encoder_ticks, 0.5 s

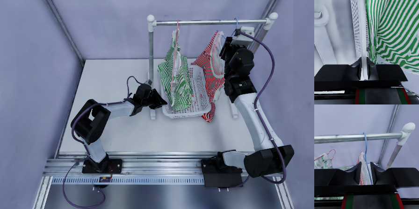R joints 10 72 74 6 21 -5, 418 -296 453, 97 -19 13, -20 -98 4, 31. L joints -36 102 53 13 12 -58, 336 -17 100, 53 -63 -56, 1 -66 75, 14. Camera -175 3 951, 51 2 -86, 0 -100 -2
2159,2871,2889,2114,2291,1988,31,1635,3206,2654,2198,2181,1391,14

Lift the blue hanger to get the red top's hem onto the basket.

2139,2921,2916,2159,2262,1960,26,1635,3206,2654,2198,2181,1391,0
